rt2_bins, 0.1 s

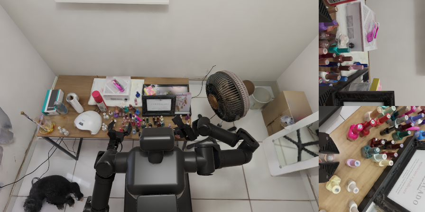R 303 -134 87, 37 32 -87, 64 -76 -1, 15. L 375 244 125, 95 -12 -29, -14 -99 -3, 108. Camera -197 -9 1361, 49 -1 -87, -3 -100 0

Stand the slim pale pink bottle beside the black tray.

0 128 128 127 128 128 128 255 128 128 128 128 128 128 0
